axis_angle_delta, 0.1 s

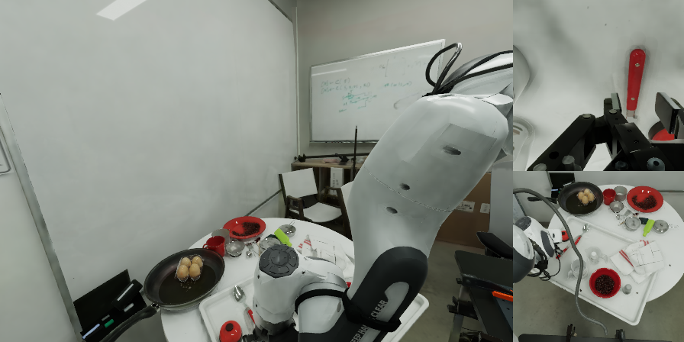R 616 212 69, 23 -16 -96, 58 82 0, 36. Camera 388 543 640, 55 -80 -24, -83 -55 -6

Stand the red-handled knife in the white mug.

position: 0.6 0.5 -0.3; rotation: -0.69 -0.71 0.14 2.6
